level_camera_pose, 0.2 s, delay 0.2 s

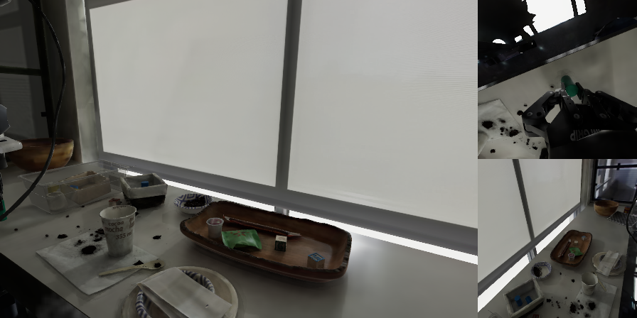R -718 342 747, 1 100 3, -62 -2 79, 29. Camera 419, 1 23 97, 100 -3 0
R321586437501600503438498579029

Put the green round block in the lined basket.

R335551445500600501438499579000
